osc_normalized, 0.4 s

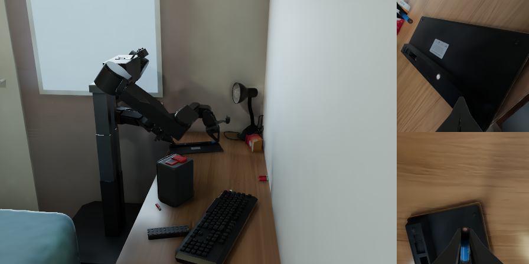R 468 70 61, 36 6 -93, 6 -100 -4, 9. L 225 78 32, 79 -13 -60, -53 -64 -56, 0. Camera 562 -1829 799, -10 93 -34, 99 10 0

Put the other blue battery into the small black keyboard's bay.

[-0.196, 0.318, -0.018, -0.021, -0.104, 0.245, 1.00, 0.002, -0.003, 0.000, 0.000, 0.000, 0.000, 1.00]
